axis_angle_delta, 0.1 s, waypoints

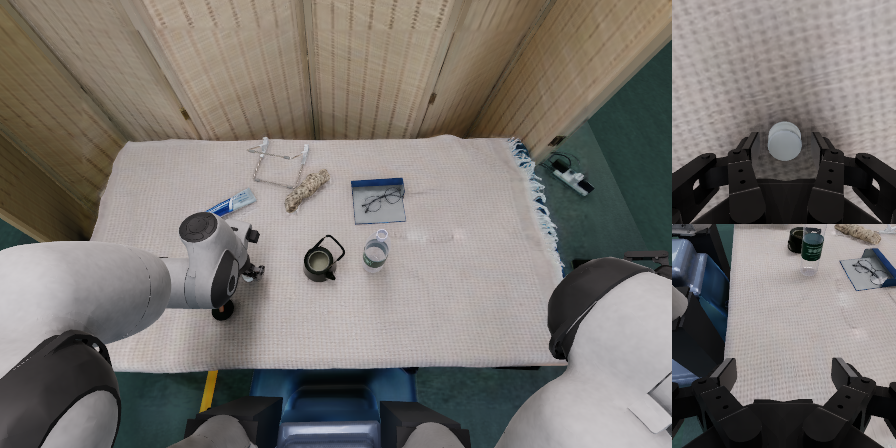R 342 -560 247, 6 72 -69, 100 -8 1, 85. L 413 241 25, -1 0 -100, -18 -98 0, 47. Camera 196 -23 861, 41 2 -91, 3 -100 -1

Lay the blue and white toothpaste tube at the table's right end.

right position: -0.6 -0.6 -0.6; rotation: 0.03 0.21 0.98 1.0; gripper: 8.5
left position: 0.0 0.1 -0.1; rotation: -0.37 -0.33 -0.87 0.2; gripper: 4.7
